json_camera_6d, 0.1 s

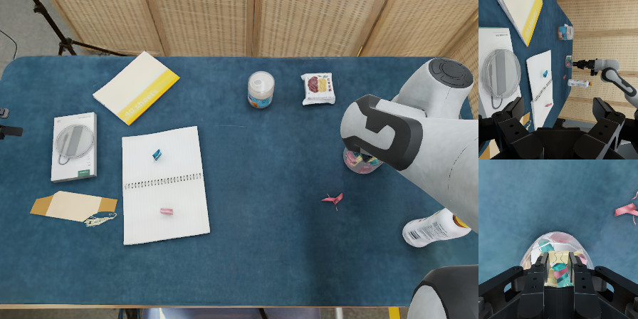R 332 -13 815, 0 38 93, -94 32 -13, 23. L -521 -83 754, 97 9 23, 25 -36 -90, 85. Camera 824, -1 -37 -93
{"right": {"position": [0.332, -0.013, 0.815], "rotation": [0.343, 0.870, -0.355, -0.939, 0.319, -0.126], "gripper": 0.023}, "left": {"position": [-0.521, -0.083, 0.754], "rotation": [-0.003, -0.927, 0.374, 0.252, -0.363, -0.897], "gripper": 0.085}}

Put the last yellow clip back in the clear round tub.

{"right": {"position": [0.332, -0.016, 0.821], "rotation": [0.344, 0.871, -0.351, -0.939, 0.321, -0.123], "gripper": 0.000}, "left": {"position": [-0.521, -0.083, 0.754], "rotation": [-0.003, -0.927, 0.374, 0.252, -0.363, -0.897], "gripper": 0.085}}
